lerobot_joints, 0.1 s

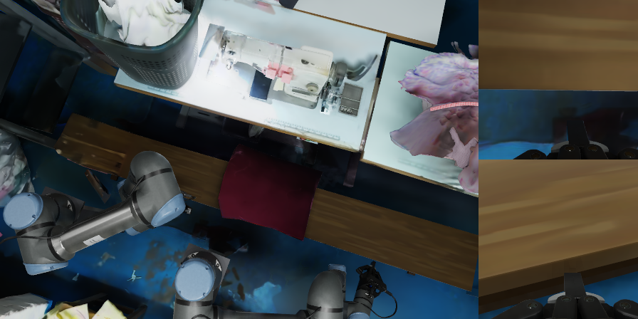R joints -163 -189 -62 15 136 -47, 268 -982 405, 80 -17 -57, -21 -98 0, 0. L joints -136 -172 -124 41 96 -53, 205 -82 412, 25 -11 -96, 9 -99 14, 0. Camera 170 -370 2155, 19 7 -98, 36 -93 0
{"right_j1.pos": -163.1, "right_j2.pos": -188.7, "right_j3.pos": -61.7, "right_j4.pos": 15.1, "right_j5.pos": 135.9, "right_j6.pos": -46.5, "right_grip.pos": 0, "left_j1.pos": -136.4, "left_j2.pos": -171.8, "left_j3.pos": -124.3, "left_j4.pos": 40.8, "left_j5.pos": 96.0, "left_j6.pos": -52.6, "left_grip.pos": 0}

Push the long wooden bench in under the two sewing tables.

{"right_j1.pos": -162.5, "right_j2.pos": -188.7, "right_j3.pos": -61.6, "right_j4.pos": 15.4, "right_j5.pos": 135.8, "right_j6.pos": -46.5, "right_grip.pos": 0, "left_j1.pos": -136.4, "left_j2.pos": -171.8, "left_j3.pos": -124.3, "left_j4.pos": 40.8, "left_j5.pos": 96.0, "left_j6.pos": -52.6, "left_grip.pos": 0}
